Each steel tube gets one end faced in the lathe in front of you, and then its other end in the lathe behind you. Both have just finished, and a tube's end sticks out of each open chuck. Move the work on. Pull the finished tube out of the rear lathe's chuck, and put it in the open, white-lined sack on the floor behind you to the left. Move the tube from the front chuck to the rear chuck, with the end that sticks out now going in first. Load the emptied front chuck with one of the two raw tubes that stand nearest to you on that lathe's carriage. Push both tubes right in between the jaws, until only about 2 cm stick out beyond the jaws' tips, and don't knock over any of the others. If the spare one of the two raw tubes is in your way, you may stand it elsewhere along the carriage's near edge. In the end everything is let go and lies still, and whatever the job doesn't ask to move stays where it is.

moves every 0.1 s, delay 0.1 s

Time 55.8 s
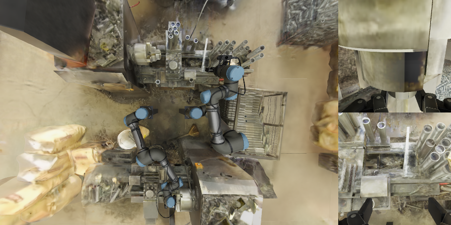C593 R594698324504589546600498497087 L492768000481574435496433426045

L502502500
L501502500
hold
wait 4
L501500500500500500514
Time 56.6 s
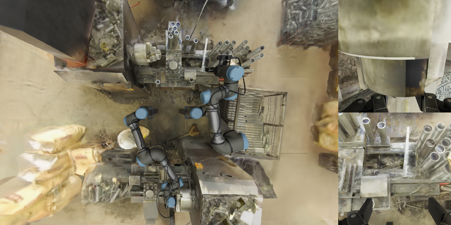C593 R594698324504589546600498497087 L493768000481574435496433426045

L500500500500500500513
L500500500500500500513
L500500500500500500510
L497497503
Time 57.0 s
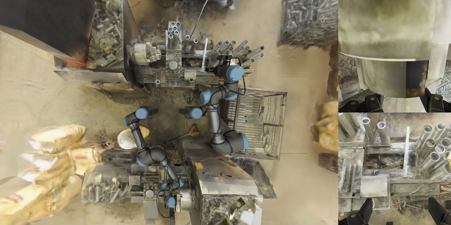C593 R594698324504589546600498497087 L493768000481574435496433426058

L495493506
L491480517500500501529
L488469524500501502529
L488459534500501501529
